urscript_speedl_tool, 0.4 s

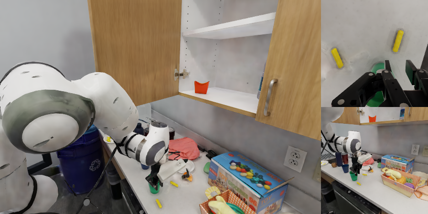R -10 599 616, -1 100 9, -78 5 -62, 29. Camera 700, 0 30 95, 100 0 0

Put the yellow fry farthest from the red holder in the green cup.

speedl(in_tool([0.016, 0.006, 0.035, -0.08, 0.08, 0.23]), a=5)
rq_move(150)
